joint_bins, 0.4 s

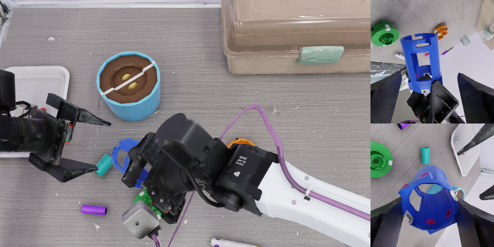R joints 59 97 76 -23 -20 -87, 229 114 174, 6 75 -66, 41 58 70, 71. L joints 5 78 64 -59 35 -63, 269 206 188, 29 -56 -77, 80 -30 52, 83. Camera 0 8 856, 42 4 -90, 2 -100 -4

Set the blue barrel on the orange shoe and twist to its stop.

84 143 177 30 113 141 165 105 127 95 211 144 175 237
